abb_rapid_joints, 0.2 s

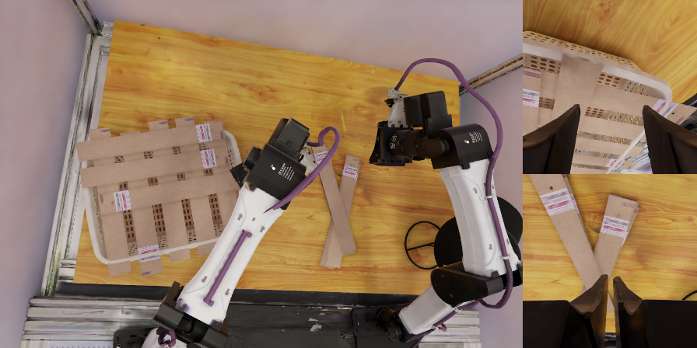R joints 11 126 128 -79 3 10, 433 -224 159, 23 -1 -97, 1 -100 1, 4. L joints -31 126 131 -89 5 29, 355 99 169, 3 -13 -99, -87 -50 4, 56. Camera 302 198 827, 13 -19 -97, -2 -98 19
T_ROB_R: MoveAbsJ [11.0,125.9,127.6,-78.7,2.8,10.5], vmax, fine, tool0;
T_ROB_R: g_MoveTo 4.5;
T_ROB_L: MoveAbsJ [-30.7,126.3,130.6,-88.8,4.8,29.1], vmax, fine, tool0;
T_ROB_L: g_MoveTo 56.4;

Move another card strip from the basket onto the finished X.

T_ROB_R: g_MoveTo 4.3;
T_ROB_L: MoveAbsJ [-27.7,124.8,124.6,-88.6,3.3,42.2], vmax, fine, tool0;
T_ROB_L: g_MoveTo 57.1;
